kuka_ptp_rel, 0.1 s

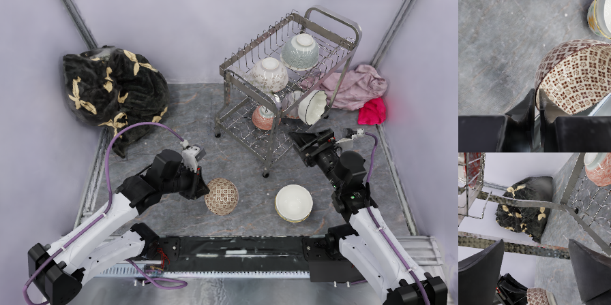R joints 13 40 23 13 -10 70, 279 -171 245, 91 41 -6, 9 -33 -94, 77. L joints -38 48 39 -33 15 -19, 158 111 149, 39 -65 -65, -54 -74 41, 4. Camera -170 9 954, 50 3 -87, 1 -100 -3

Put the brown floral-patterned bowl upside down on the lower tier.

R: PTP_REL {A1 1.87, A2 -2.36, A3 -0.49, A4 -1.30, A5 -0.37, A6 1.78}
R: GRIP(77.9)
L: PTP_REL {A1 -0.89, A2 -1.47, A3 -1.53, A4 2.89, A5 -0.40, A6 -0.62}
L: GRIP(0.0)
